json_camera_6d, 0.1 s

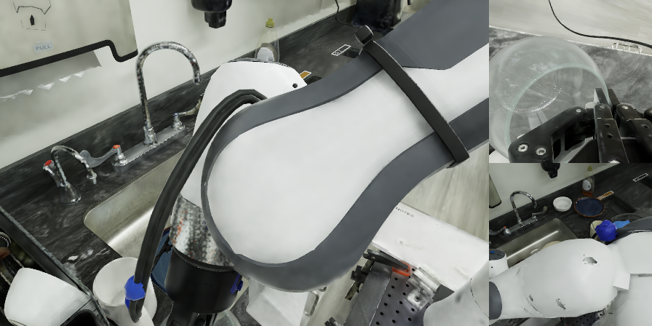R -75 240 342, -26 95 18, -34 9 -94, 5. Camera 542, 5 -77 -64
{"arm": {"position": [-0.075, 0.240, 0.342], "rotation": [0.906, 0.302, -0.298, -0.338, 0.090, -0.937], "gripper": 0.005}}

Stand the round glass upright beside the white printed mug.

{"arm": {"position": [-0.078, 0.257, 0.353], "rotation": [0.899, 0.316, -0.303, -0.343, 0.080, -0.936], "gripper": 0.001}}
